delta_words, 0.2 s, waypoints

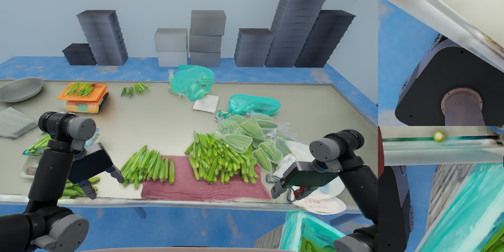R 444 780 289, -1 100 0, 100 1 -9, 88. L -373 728 308, 0 100 -1, 85 1 53, 106. Base. Head 0 47. Camera 864, -1 73 69, 100 1 0

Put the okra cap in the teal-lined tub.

R right 2 up 3 away 13 ccw 2 tipright 1 open 1 B500500500
